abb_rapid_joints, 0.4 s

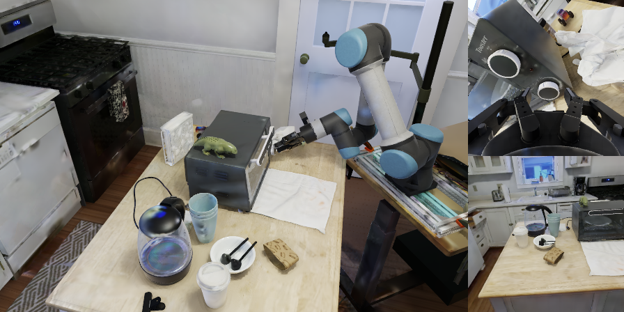R joints -251 -53 146 -234 -44 21, 434 -302 82, 85 -27 -45, -53 -48 -70, 58. Camera 1084 805 951, -31 -75 -58, -92 38 0
MoveAbsJ [-250.8,-52.6,146.3,-233.5,-44.5,21.0], vmax, fine, tool0;
g_MoveTo 58.2;

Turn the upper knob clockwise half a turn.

MoveAbsJ [-246.2,-50.1,149.4,-259.5,-56.5,35.5], vmax, fine, tool0;
g_MoveTo 58.4;
